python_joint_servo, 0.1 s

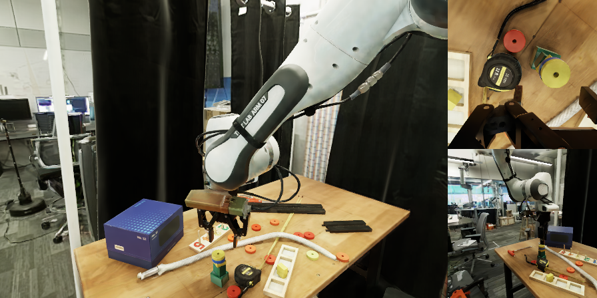R joints 15 13 -8 -129 2 144 68, 542 59 121, 2 1 -100, 89 45 2, 60. Camera 123 463 531, 69 -68 -25, -70 -71 -1
arm.servo_j([0.255, 0.234, -0.147, -2.258, 0.039, 2.514, 1.189])
arm.gripper.move(0.060)

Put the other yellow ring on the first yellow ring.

arm.servo_j([0.205, 0.147, -0.213, -2.372, 0.030, 2.516, 1.261])
